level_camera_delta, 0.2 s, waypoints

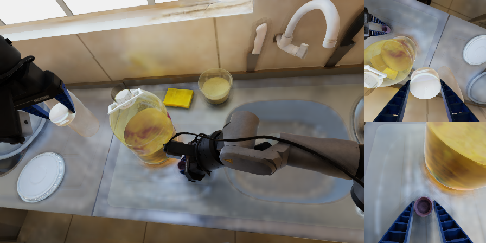R -144 681 217, -64 77 7, 11 0 99, 35. L -367 367 263, 0 100 0, -97 0 -24, 52. Camera 706, -19 86 48, 98 21 0

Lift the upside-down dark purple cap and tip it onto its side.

R500485501500500500465 L500500500500500500459
